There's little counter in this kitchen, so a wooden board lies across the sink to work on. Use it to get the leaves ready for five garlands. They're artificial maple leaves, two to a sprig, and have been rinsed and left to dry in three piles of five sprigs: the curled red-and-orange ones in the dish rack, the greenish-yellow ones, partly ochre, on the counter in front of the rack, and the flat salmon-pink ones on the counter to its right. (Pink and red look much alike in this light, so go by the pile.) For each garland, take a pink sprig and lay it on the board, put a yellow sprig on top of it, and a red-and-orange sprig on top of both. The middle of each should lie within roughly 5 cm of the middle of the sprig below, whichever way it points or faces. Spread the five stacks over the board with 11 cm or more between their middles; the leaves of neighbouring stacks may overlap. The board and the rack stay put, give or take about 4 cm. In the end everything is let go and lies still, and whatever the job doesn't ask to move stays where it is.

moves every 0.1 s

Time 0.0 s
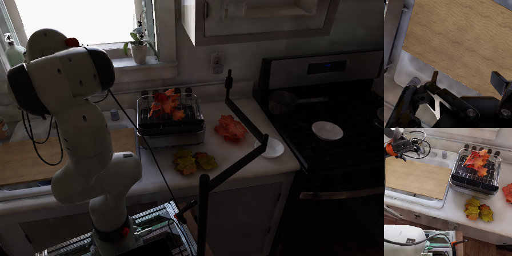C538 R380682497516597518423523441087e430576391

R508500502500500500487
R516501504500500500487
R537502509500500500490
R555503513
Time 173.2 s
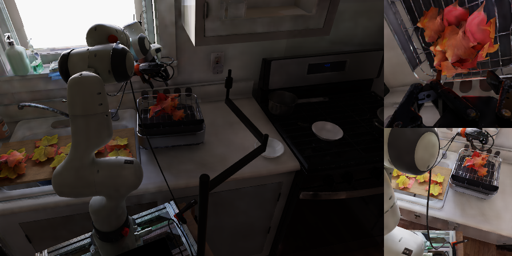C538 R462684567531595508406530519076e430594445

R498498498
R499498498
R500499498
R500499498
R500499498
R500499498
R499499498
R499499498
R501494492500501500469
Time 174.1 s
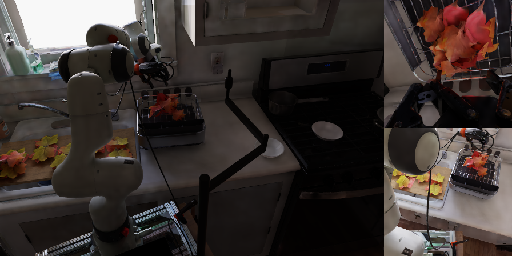C538 R462684567531595508406529519075e430594445

R503489487500502500469
R506480480501506502471
R508474475502511504481
R508470476503516505490
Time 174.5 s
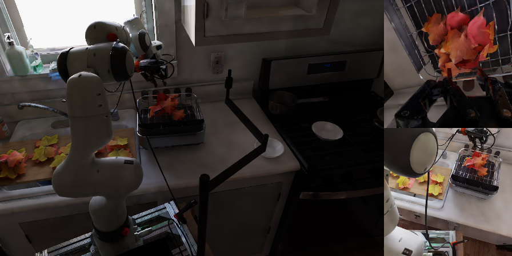C538 R464678563530595507407527524045e431592441

R506468478504519506500
R502470486504521506500
R499472493504522506500
R496476505503522506500
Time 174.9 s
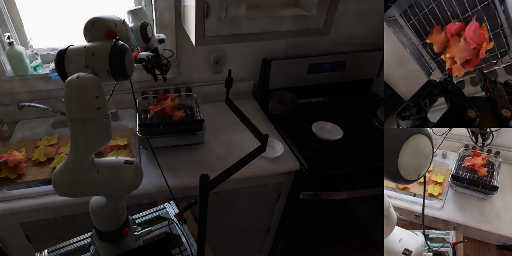C538 R464668558524597505411520542045e432589437

R494479515502521506500
R493488524502521505500
R494498531502521504500
R495512534501522503500
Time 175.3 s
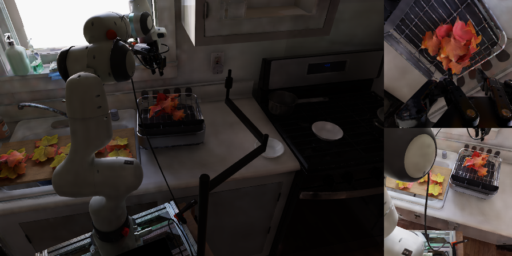C538 R460663561517599503420512558045e432591440

R496522535500523503500
R498530532500523503500
R500534528500524504500
R503537521500525504500
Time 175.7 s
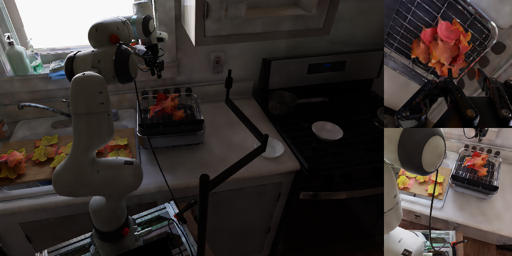C538 R458669567512599500431508572045e432597448

R504538515499525504500
R506541509499523503500
R506544505499521502500
R507546504499516500500
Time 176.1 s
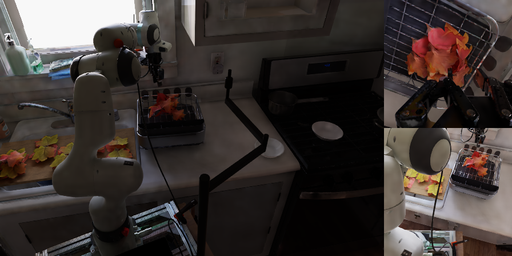C538 R458681568505600495449507586045e433603454

R507548505501511499500
R506544505501507498500
R505539504502505498500
R505530503502504498500
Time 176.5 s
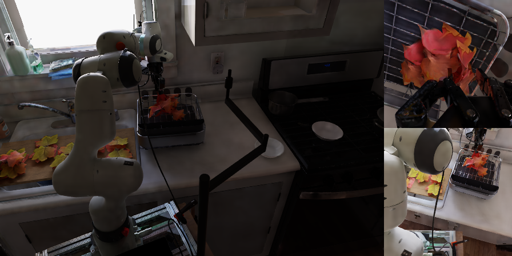C538 R459693568505600494453507588045e433606456

R504524503502503498500
R503516503502503498475
R503511504502503498475
R502508504502503498478
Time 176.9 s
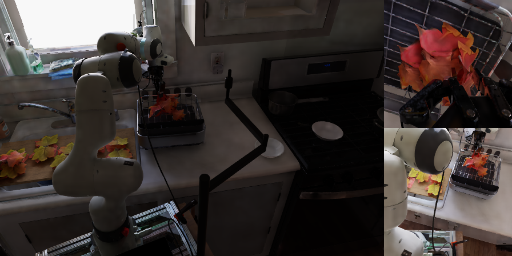C538 R460696568505600494454507588028e433606456

R502507504502502498487
R502507504502502498500
R502507504502502498500
R502506503501502499500
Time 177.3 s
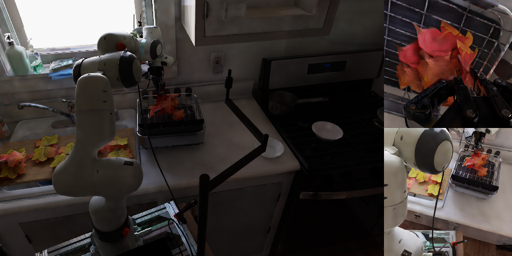C538 R460697569505600496454506589020e433606456

R501504502
R501502502
hold
hold
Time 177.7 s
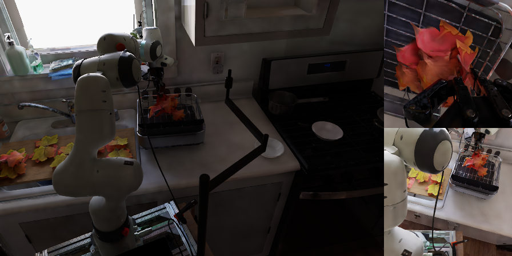C538 R460698569506600496455506589020e433606457

hold
R500499501500500500490
R500499501500500500490
R500499501500500500492
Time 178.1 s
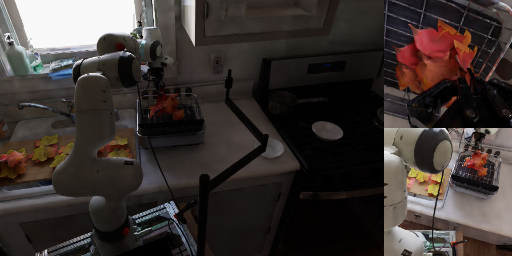C538 R460698569506600496455506589009e433606457

hold
hold
hold
hold
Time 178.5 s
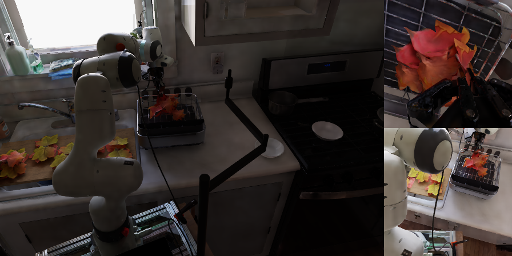C538 R460698569506600496455506589009e433606457

hold
hold
hold
R500500499500500500490
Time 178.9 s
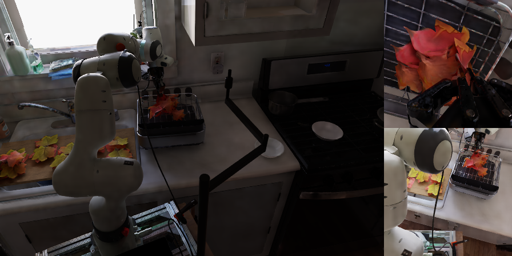C538 R460698569506600496455506589008e433606457

R500500498500500500490
R500499496500500500493
R499498494
R499496492
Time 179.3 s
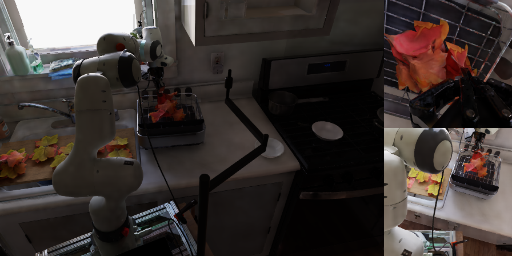C538 R460698569506600496455506589002e433606457

R498495489
R498491488
R498487486
R498483486
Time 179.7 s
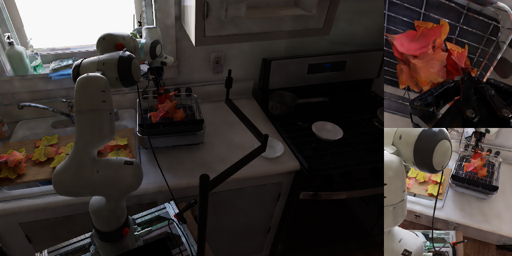C538 R460696569506600497456506589002e433606456

R498480485
R497481485
R497481487
R497485488
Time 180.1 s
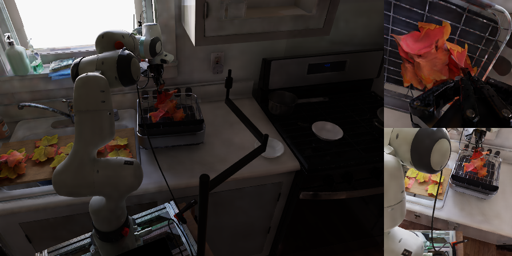C538 R460693568506600496456506590002e433604455

R498488490
R498490491
R498491492
R498492492
